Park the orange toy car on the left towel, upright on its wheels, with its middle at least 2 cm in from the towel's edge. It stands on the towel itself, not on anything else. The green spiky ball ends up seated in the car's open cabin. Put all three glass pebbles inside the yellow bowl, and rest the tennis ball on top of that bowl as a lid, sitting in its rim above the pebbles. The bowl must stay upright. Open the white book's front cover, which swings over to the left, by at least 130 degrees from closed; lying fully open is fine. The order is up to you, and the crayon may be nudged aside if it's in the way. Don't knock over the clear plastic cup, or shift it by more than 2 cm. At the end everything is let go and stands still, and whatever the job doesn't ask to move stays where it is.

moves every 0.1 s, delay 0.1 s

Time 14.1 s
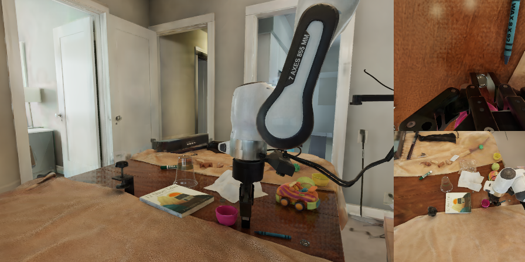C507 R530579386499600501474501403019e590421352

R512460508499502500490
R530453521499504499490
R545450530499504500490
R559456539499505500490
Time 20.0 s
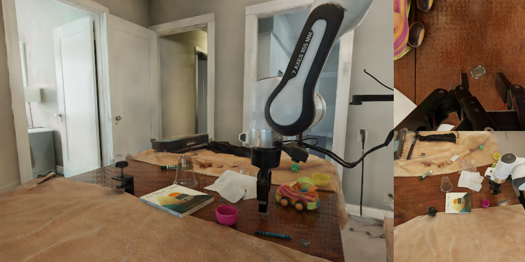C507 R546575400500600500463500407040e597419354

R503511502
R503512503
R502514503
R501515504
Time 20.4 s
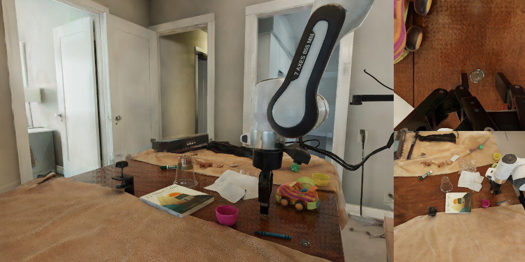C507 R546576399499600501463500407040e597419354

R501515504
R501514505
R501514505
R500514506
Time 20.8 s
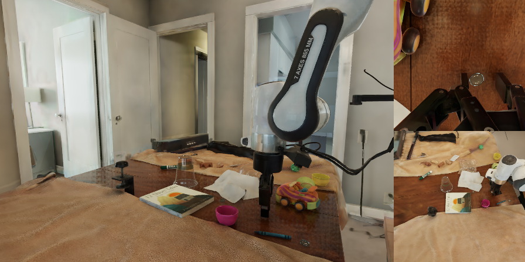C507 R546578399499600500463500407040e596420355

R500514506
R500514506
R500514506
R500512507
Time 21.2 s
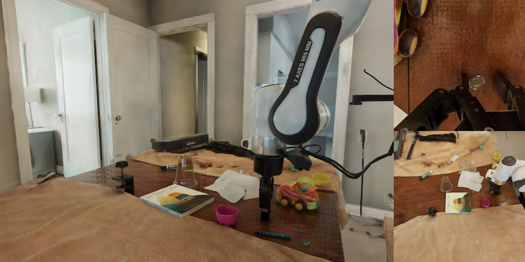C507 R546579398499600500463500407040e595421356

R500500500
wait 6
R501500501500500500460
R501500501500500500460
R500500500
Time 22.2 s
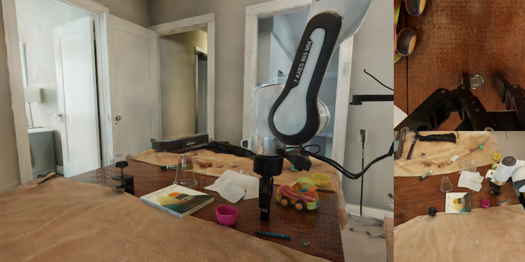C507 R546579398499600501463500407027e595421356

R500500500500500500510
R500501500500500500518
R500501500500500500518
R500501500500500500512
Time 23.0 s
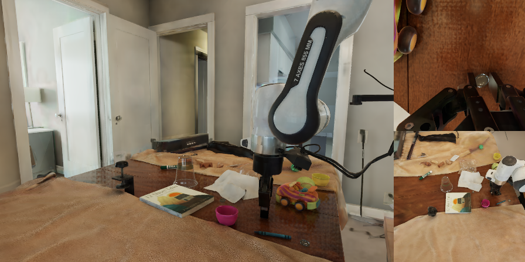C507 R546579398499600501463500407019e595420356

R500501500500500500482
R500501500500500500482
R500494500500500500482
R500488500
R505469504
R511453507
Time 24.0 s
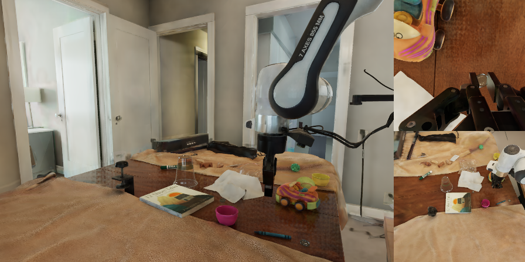C507 R555562407500600501461501408019e608415346

R576472551499502500490
R576482552
R575491554499501500490
R574496557
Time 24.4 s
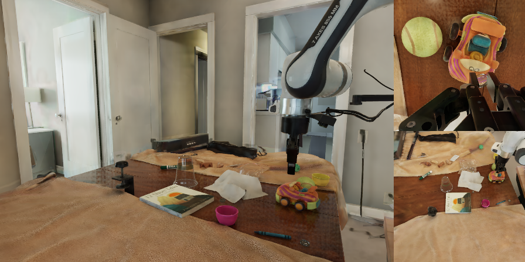C507 R578555423499600501458500409019e617413343

R573501560499501499490
R572507563
R569516562498502498490
R567523562498502498490
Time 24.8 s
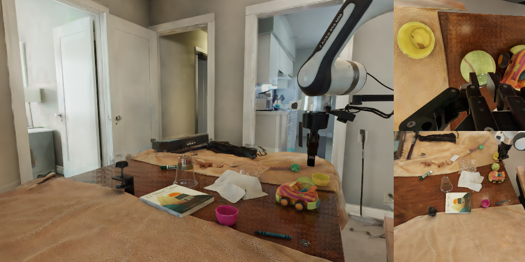C507 R600554438498600502456501410019e619414349

R553530553497501498490
R541535544498500498490
R524534531
R512531522
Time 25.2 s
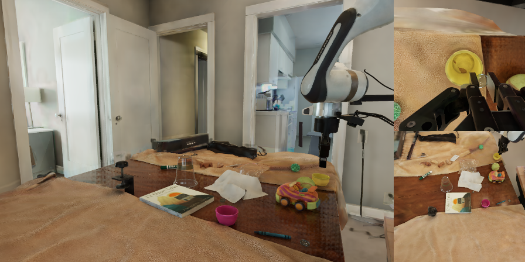C507 R615562449500600500454500411019e616418361

R505522516
R502513513
R501507512
R500504511
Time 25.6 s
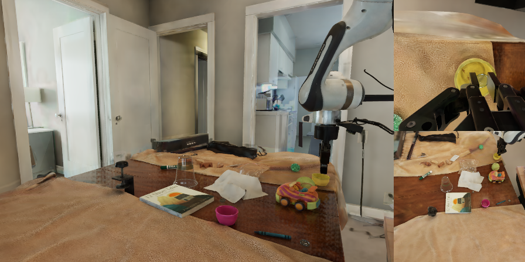C507 R615565450501600499454500411019e614420365

R500504510
R501504509
R501505508
R502504506
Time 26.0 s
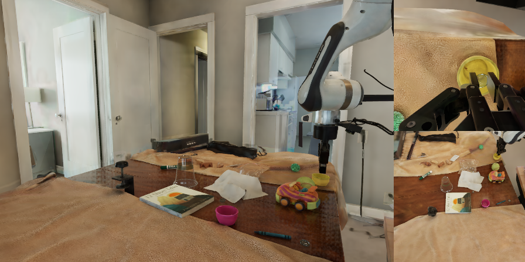C507 R615565452500600500455500411019e614420366

R501503504
R500502502
R500500500
hold
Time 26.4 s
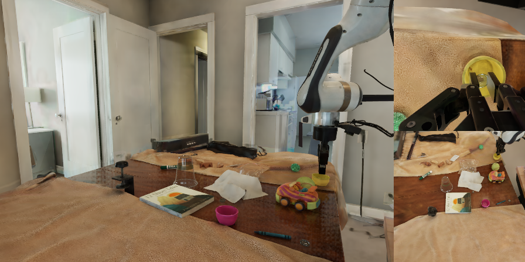C507 R616566453500600500455500411019e613421368

R500498499
R500498499
R500498499
R500498499
R500498499
R500498498
R500498498
R500498499
R500498498
R500498498
R500499498
R500499498
R500500497
R500500497
R500501497
R500500498
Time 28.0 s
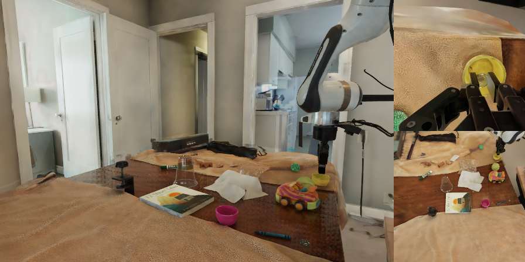C507 R615566453500600500455500411019e613421367

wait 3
R498503499
R497507499
R497510499
R496513500
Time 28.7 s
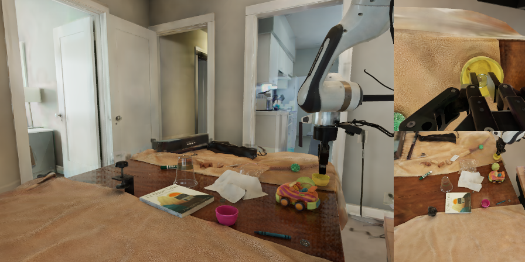C507 R615566452500600500455500411019e613421367

R496512502
R497511503
R498509505500500500514
R499508505500500500508
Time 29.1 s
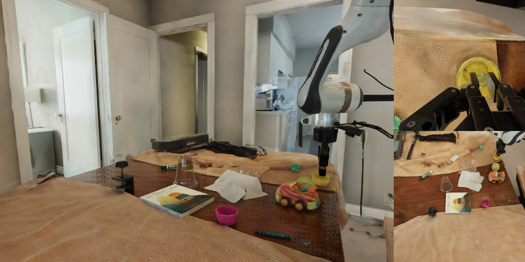C507 R615567451500600499455499411019e613421368

R499508505500500500508
R499508505
R499503505
R500498505
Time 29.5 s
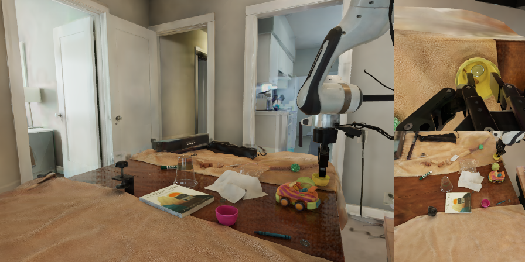C507 R615569451500600499455499411026e613422368

R500491504500500500508
R500487503500500500508
R499482501500499500506
R498477499500497500500
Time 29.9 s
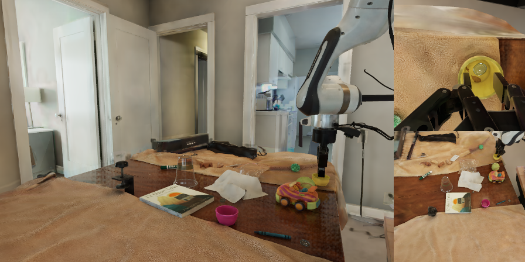C507 R614567452500600501455500411034e613421367

R482471492499490499500
R467467485499484499500
R443469477499479499500
R428472470499476500500
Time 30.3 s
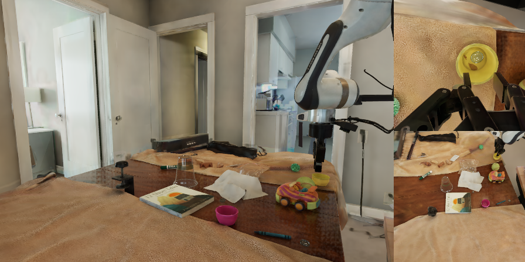C507 R603561451500600501468501405035e612419363

R420478464499475500500
R419483462499474499500
R421488462499475498500
R422491464499475498500
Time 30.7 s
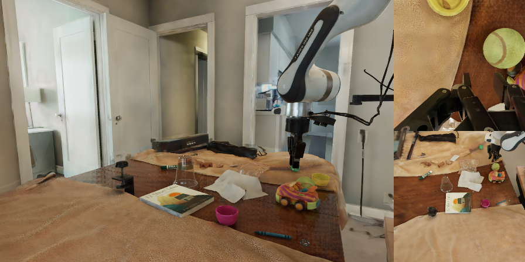C507 R579557443498600501491501400035e610417358

R424494466499476498505
R424496468499476498505
R424498472499476497500
R423502475499476497500
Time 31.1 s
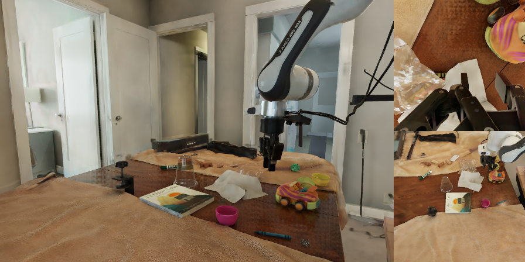C507 R554557432497600500515501401040e604418356

R422509478500475497500
R421515480500474497500
R432524484500474496500
R442530488500475496500
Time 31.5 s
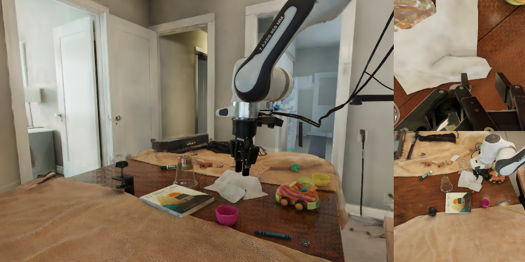C507 R529559423497600500540501408040e596421358

R464531497500482497500
R481528504500489497500
R494519508501494498500
R499510509501497498500
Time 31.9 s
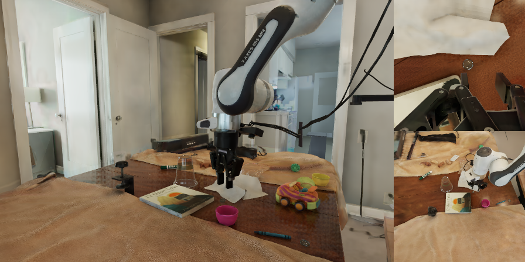C507 R520568420499600498552499415040e589426362

R500503508502498498500
R501499507
R501498507
R502499506
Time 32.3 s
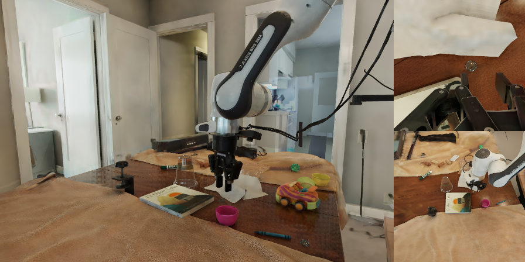C507 R520568421499600499554499416040e588427363

R502499505
R502500503
hold
hold
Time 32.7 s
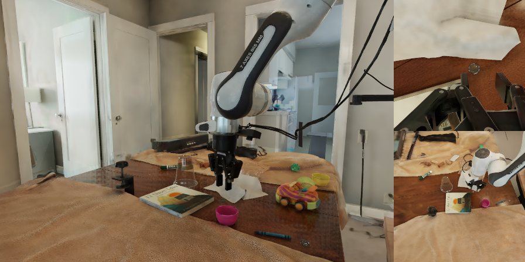C507 R520568423500600500555500416040e588427363

hold
hold
hold
hold
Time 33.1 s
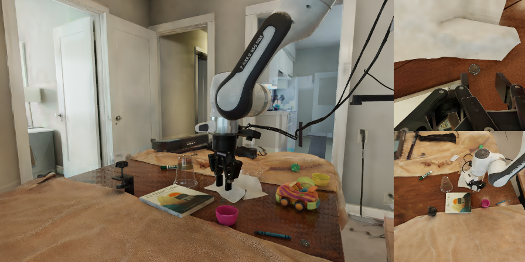C507 R520568422500600500554500416040e587427363

hold
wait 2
R498501501
R496503501
R495505501
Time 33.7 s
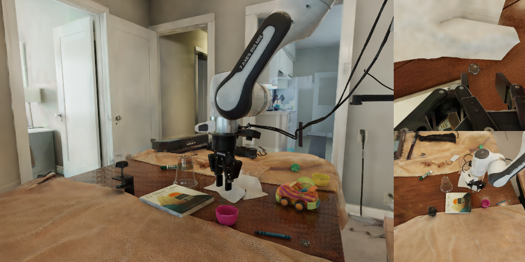C507 R520568422500600500554500416040e587427364

R493507501
R493508502
R493507502
R495508502
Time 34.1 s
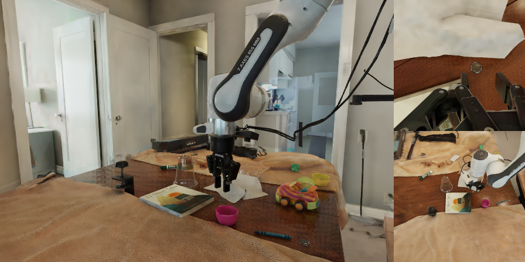C507 R519570423501600500554499416040e586428364

R496509502
R497509502
R497509502
R497510502
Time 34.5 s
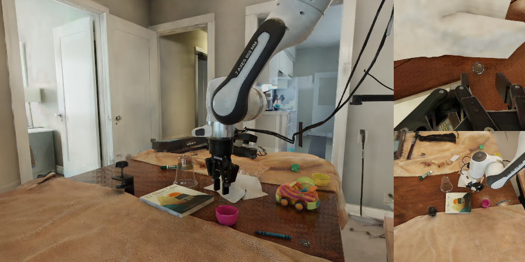C507 R518572423502600499554498416040e584430366

R497509502
R497510502
R497510502
R497509502
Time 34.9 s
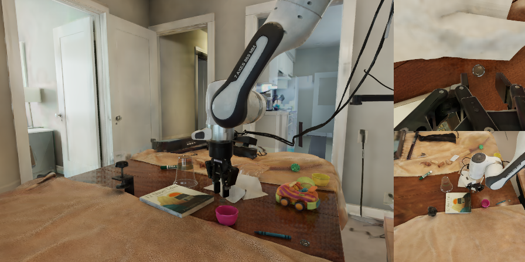C507 R519575422502600499554498416040e583431367

R496510503
R496510503
R496509503
R497509502
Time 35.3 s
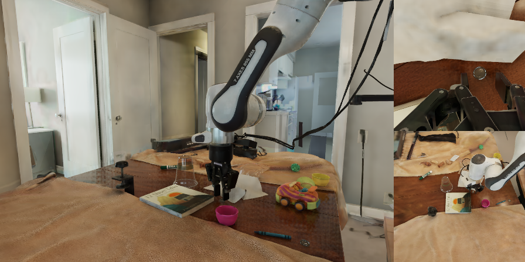C507 R518577422502600499554498416040e582432368

R497509502
R497508502
R496508502
R496508503
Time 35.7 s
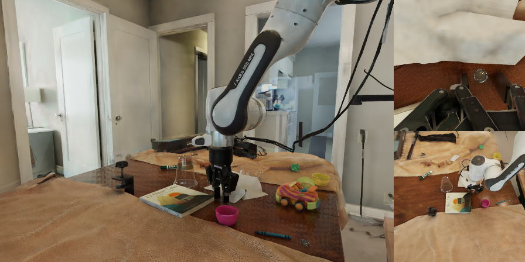C507 R519579422502600499554498416040e582433368

R496508503
R500500500500500500500
R500500500
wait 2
R502500501
R505499501
R504499501
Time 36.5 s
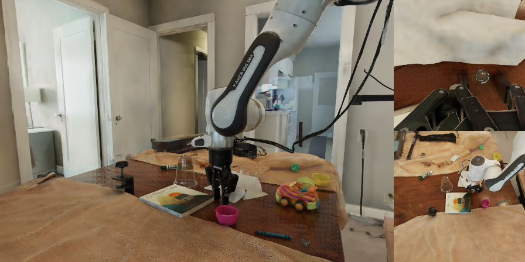C507 R518579423502600499554498416040e581433369

R504499500
R503499499
R502499499
R502499499
R503499499
R502499499
R502499499
R502499499
R502499499
R502499499
R502499499
R502499499500500500460
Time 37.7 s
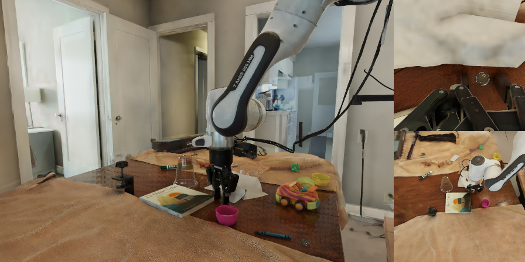C507 R519579423502600499554498416038e582433369

R502499498500500500460
R502499498500500500463
R501500497500499500473
R501500497500499500483
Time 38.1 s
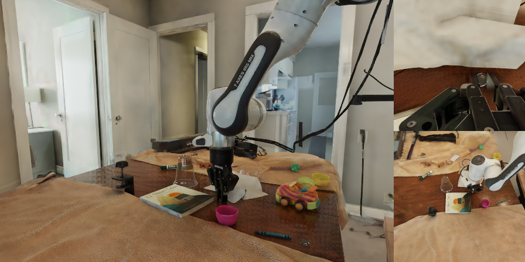C507 R519579423502600499554498416017e582433369

R500501498500500500484
R499495499500500501484
R499488499500500501484
R499470500500501501490
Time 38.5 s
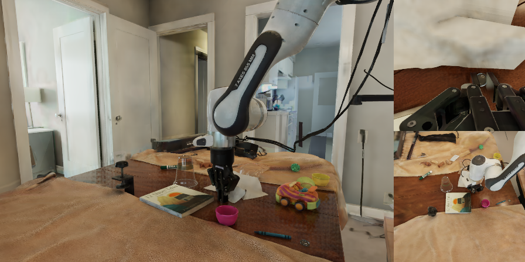C507 R520579423503600499554498416017e583432368

R500452501500502501490
R511433505500507501490
R522420507500512501490
R542424511500519501490
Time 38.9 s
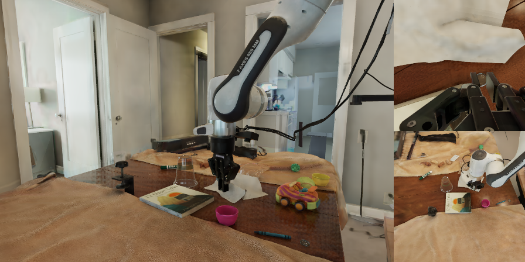C507 R522565425503600499551498414017e589426363

R558432513500523502490
R572451516500525502490
R579466518500526502490
R582480519500526502490
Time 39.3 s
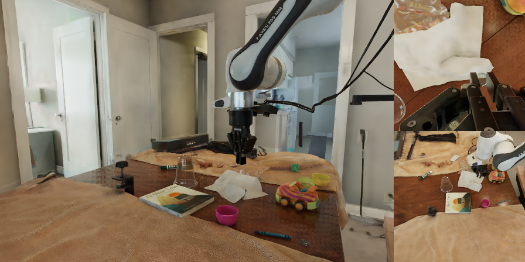C507 R542548431503600500532499405017e602418355

R581489520500526503490
R579496520500526503490
R577501522501526503490
R575506525502526503490
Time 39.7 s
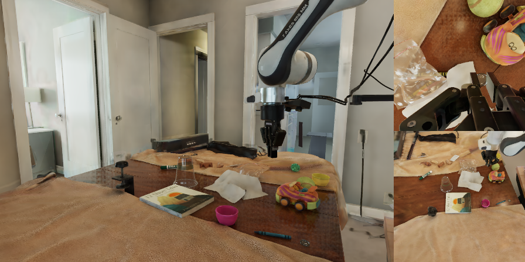C507 R573547438504600498505498400017e612415351

R573510527502526503490
R572515529503526503490
R572519530503526503490
R568526531503526503490
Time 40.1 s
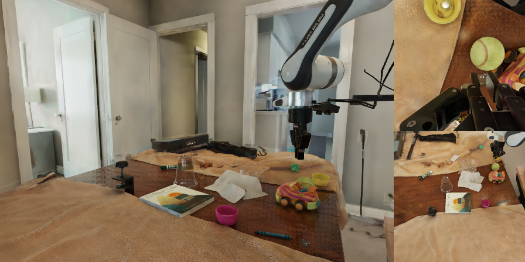C507 R594550443502600498484498401017e616415353

R565533532503526502490
R549536529503523501490
R536537526502520501490
R517532523502514501490
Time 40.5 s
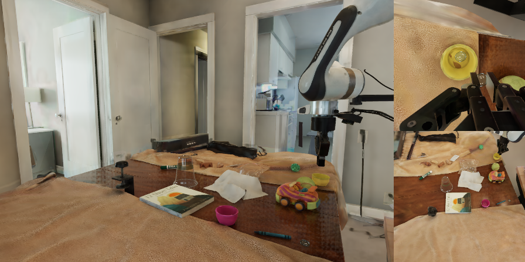C507 R613560446500600498462498407017e616417359

R506525521502509500490
R500515521503505500490
R498507520503503500490
R497502520503503500490
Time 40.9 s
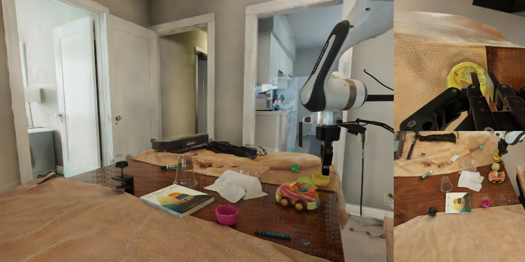C507 R615566447501600498457498410017e615419364

R496500519503503501490
R496500519503503501490
R496500518502503501490
R497501515
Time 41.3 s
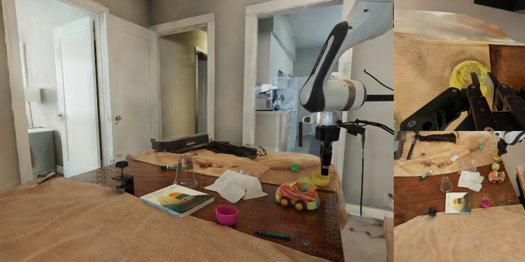C507 R615566450500600499456499410017e614420366

R498502510
R499502505
R499501501
hold
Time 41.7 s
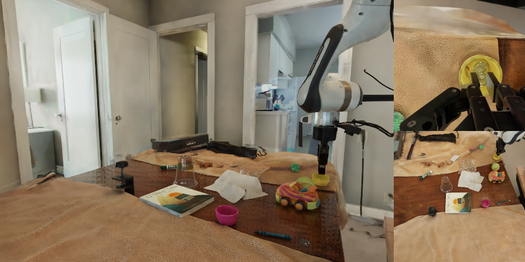C507 R615566452500600500455500411017e614421367

R499499498
R500498498
R500498498
R500498498
R500498498
R500498498
R501498498
R501498498
R501498498
R501498498
R501498498
R500499498
R500499498
R500500497
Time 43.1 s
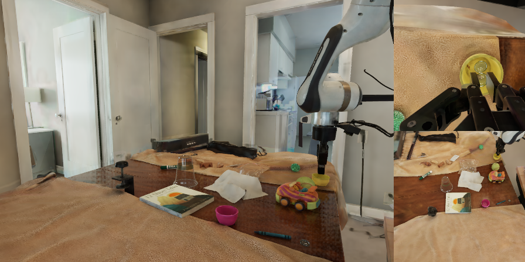C507 R614566452500600500455500411017e614421367

R500500498
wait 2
R500503500
R500507501
R500510502
R500513503
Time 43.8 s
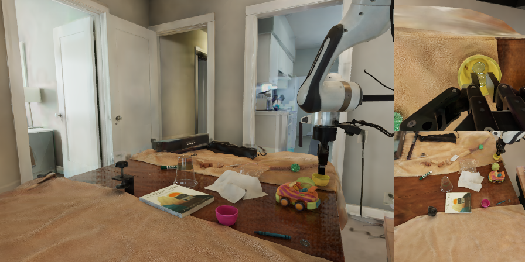C507 R614566451500600499455499411017e614421367

R500512504
R500512504
R500510505501498499514
R499509506501498499508
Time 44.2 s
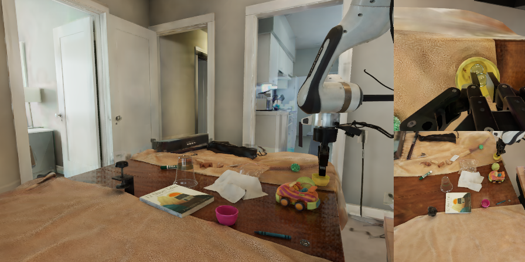C507 R615568451499600499454498411017e614421368

R499508507502498499508
R500508507
R500504505501499500505
R500498503501499500505
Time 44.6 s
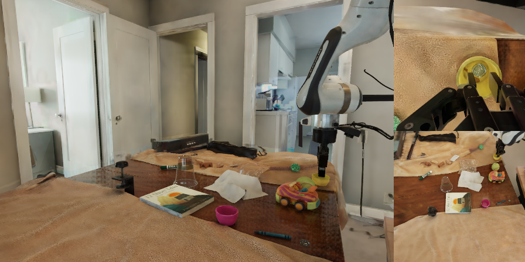C507 R614569451500600500455500411026e613422368

R500492502500499500508
R500487502500499500505
R499481500
R498475498
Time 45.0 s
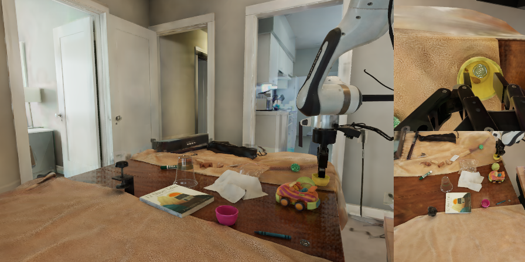C507 R614568452500600500455500411034e613421368

R489470481499499498500
R480467465498499497500
R467470441497500496500
R458473424497500496500
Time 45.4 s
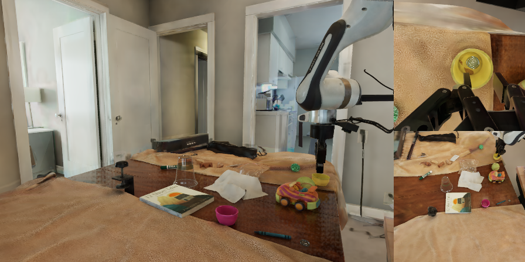C507 R609563447503600499457500410034e614418361

R453479414497501497500
R452483410498501497500
R453487410498501497500
R455490411499501496500
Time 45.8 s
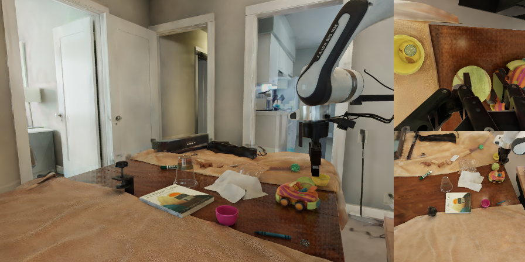C507 R592560423506600496458498409034e617414347

R457493414499501496505
R458496416499501495505
R458499418499501495500
R458502419499501495500
